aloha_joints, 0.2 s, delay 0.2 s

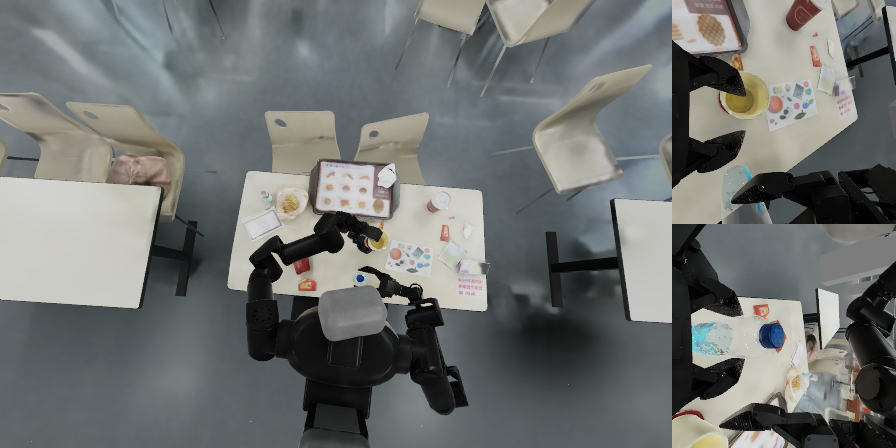R joints 39 -27 2 -135 6 10 63, 200 -46 149, 15 87 -47, 99 -17 0, 61. L joints -42 20 -60 -104 -12 45 -75, 353 -103 140, -20 -55 -81, -94 34 0, 56. Camera 177 41 1452, 18 2 -98, 12 -99 0
[-0.731, 0.350, -1.045, -1.814, -0.201, 0.793, -1.301, 0.61, 0.688, -0.469, 0.033, -2.356, 0.105, 0.175, 1.093, 0.67]

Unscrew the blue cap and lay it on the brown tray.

[-0.780, 0.404, -1.072, -1.819, -0.156, 0.720, -1.324, 0.61, 0.688, -0.469, 0.033, -2.356, 0.105, 0.175, 1.093, 0.23]
